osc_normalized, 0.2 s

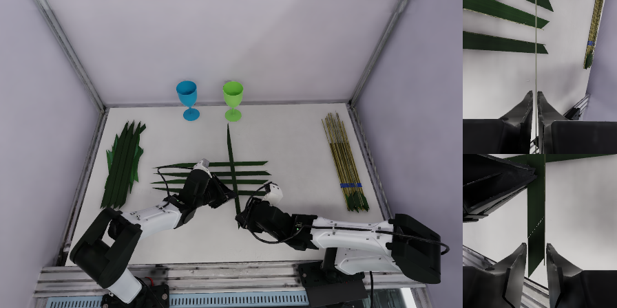R 190 -52 101, 70 41 -59, -4 -79 -61, 20. L 276 -28 97, 47 -68 -56, 0 -63 78, 2. Camera -132 26 985, 54 -7 -84, -14 -99 -1

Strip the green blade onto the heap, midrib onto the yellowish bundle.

[-0.010, 0.002, -0.008, 0.000, 0.015, 0.013, 0.77, -0.009, 0.072, 0.034, 0.017, 0.012, -0.025, 1.00]
